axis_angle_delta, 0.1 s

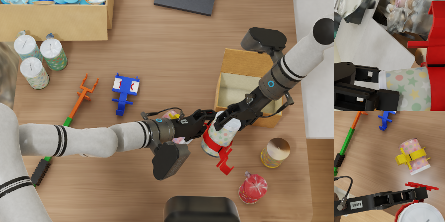R 330 -90 293, -28 48 -83, 18 -83 -53, 58. L 354 -49 231, 31 -75 -58, -43 43 -79, 41. Camera -6 51 1324, 34 0 -94, 1 -100 0

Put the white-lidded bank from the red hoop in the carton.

right position: 1.7 -1.0 2.0; rotation: 0.02 -0.81 -0.59 1.2; gripper: 4.0
left position: -0.2 0.2 -0.4; rotation: 0.54 0.77 -0.34 0.7; gripper: 0.0
